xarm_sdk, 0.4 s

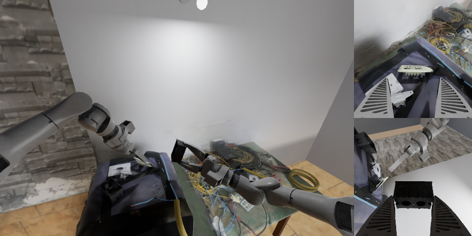R 463 -10 517, 51 84 17, 16 -29 94, 95. L 485 238 473, 43 -20 -88, -42 -91 0, 120. Base. Camera -110 24 969, 91 0 -41, 0 -100 1
right.set_servo_cartesian([463.1, -9.6, 517.2, 79.6, -16.6, 151.5])
right.set_gripper_position(674)
left.set_servo_cartesian([484.6, 238.5, 472.7, -180.0, -28.0, -24.6])
left.set_gripper_position(847)
base.move(0.0, 0.0, 0.0)

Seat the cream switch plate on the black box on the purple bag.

right.set_servo_cartesian([463.0, -9.8, 517.3, 79.6, -16.6, 151.5])
right.set_gripper_position(651)
left.set_servo_cartesian([484.6, 238.2, 472.8, -180.0, -28.1, -24.5])
left.set_gripper_position(850)
base.move(3.9, 2.9, -1.8)
